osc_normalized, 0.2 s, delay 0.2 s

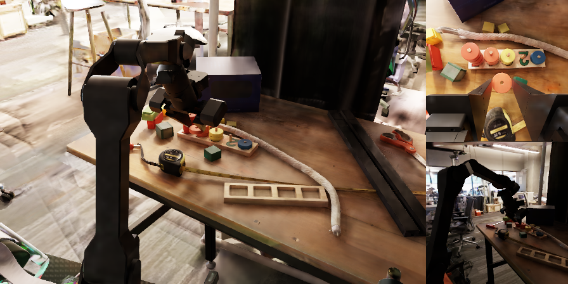R 448 98 73, 45 -4 -89, -6 -100 2, 33. Camera -299 -334 519, 77 40 -50, 46 -89 0

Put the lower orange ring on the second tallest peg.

[0.089, 0.024, 0.008, 0.009, 0.024, 0.277, 0.39]
